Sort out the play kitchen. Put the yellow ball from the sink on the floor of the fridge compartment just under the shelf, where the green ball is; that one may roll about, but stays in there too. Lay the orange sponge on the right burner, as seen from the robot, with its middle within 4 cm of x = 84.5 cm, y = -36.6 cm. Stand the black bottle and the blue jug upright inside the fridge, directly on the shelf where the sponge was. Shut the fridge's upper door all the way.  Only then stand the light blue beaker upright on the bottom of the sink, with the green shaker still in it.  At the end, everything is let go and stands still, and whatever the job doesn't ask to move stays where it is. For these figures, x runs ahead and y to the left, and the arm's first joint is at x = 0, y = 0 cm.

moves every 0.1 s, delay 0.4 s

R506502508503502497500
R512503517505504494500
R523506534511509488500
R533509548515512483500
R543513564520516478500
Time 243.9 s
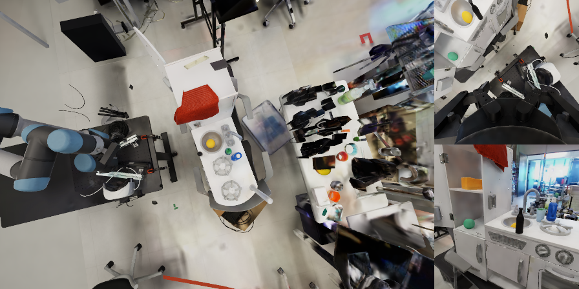C584 R379699265505600500450502413085

R551515576524519474500
R556516584527521471500
R559516589528522470500
R559516591529523469500
R559516592530523469500
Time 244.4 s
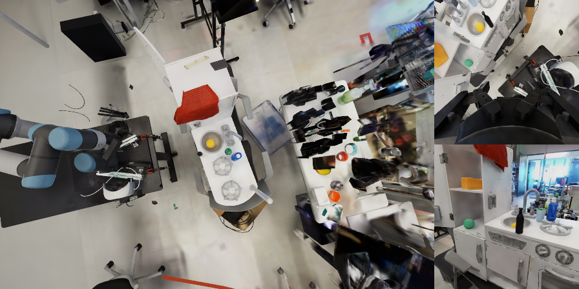C584 R387701275519598510444520420085

R558516592530523469500
R557516592530522469500
R551515584528520471500
R546515577525519474500
R535513562521515479500
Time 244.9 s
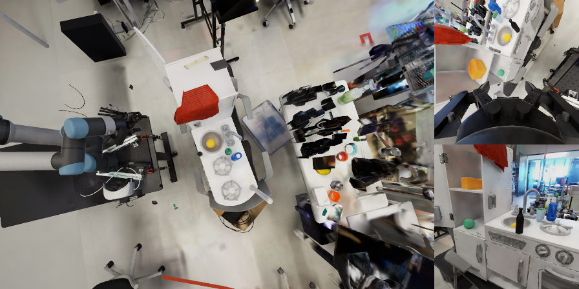C584 R406705301553580527440558445085

R526511547516512484500
R516509531510508490500
R509507518506505494500
R504505510503502497500
R502504505
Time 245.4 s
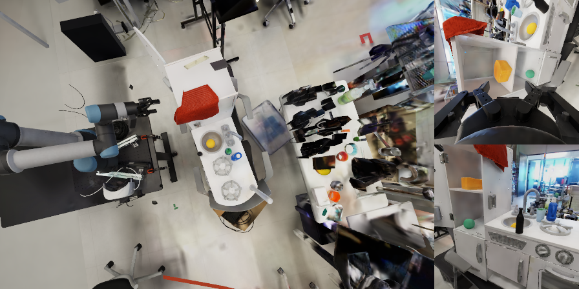C584 R422708325579553531453585476085

R500503502
R500503501
R500502500
R499502500
R499502500
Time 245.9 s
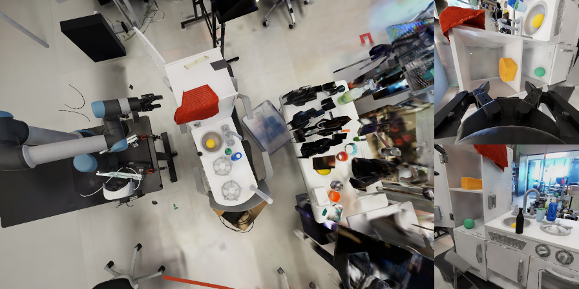C584 R425710331584545531458590484085

hold
hold
hold
hold
hold
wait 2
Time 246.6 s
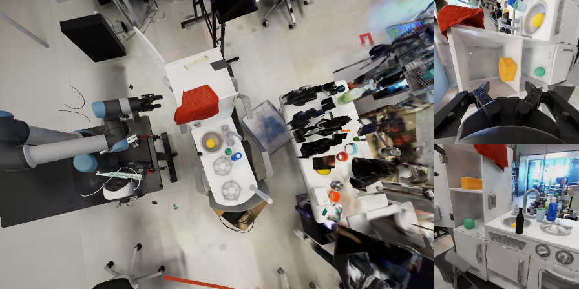C584 R425710331584545531458589484085

R510499503500500500460
R519499506500500500460
R539500513500501500460
R556501519
R574502525501501499460
R587502530501501499467
R590504531501501498482
R589506530501501498485
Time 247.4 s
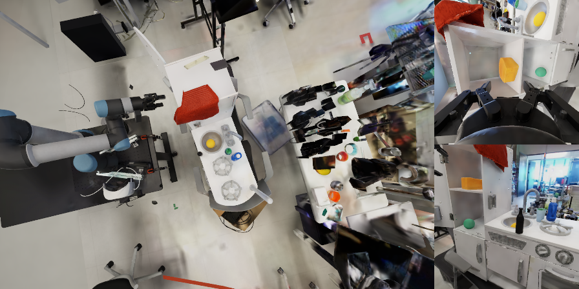C584 R427710332584545531458589484077

R580508527500501499488
R571509523
R553512517
R537515512
R520515506
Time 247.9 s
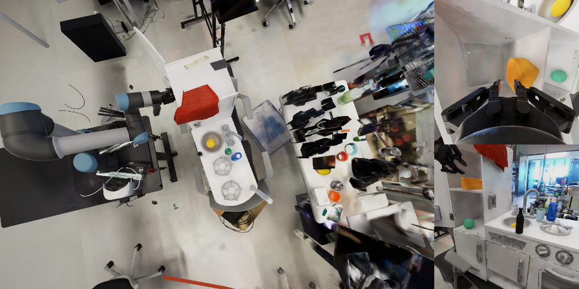C584 R453711341585544530459590485032

R507514501
R491510496
R479506491
R469504488
R462501486
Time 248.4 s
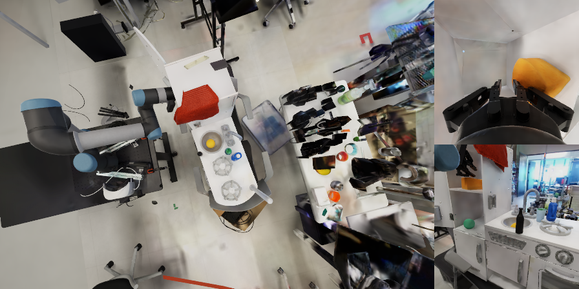C584 R467715347585544530459590485029

R464499487
R467497488
R474489491
R481481493
R477482491501500498500
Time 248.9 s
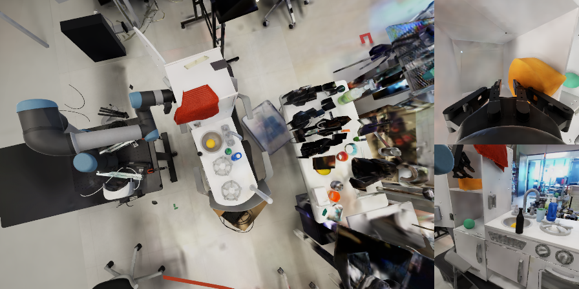C584 R461717344585544530459590485029

R470484489501500497500
R454491483502500494500
R439496478503500492500
R432499476503500491500
R429500475503500491500
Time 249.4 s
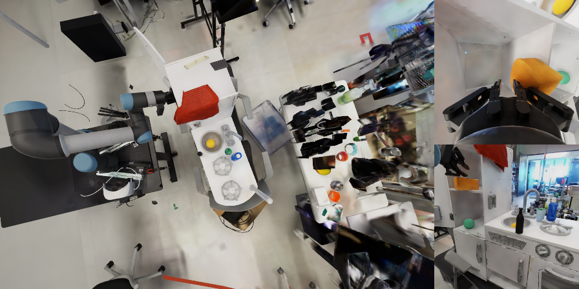C584 R453714341585544530459590485029

R440501479503500492500
R451500483502500494500
R467500488502500496500
R480499493
R489499496
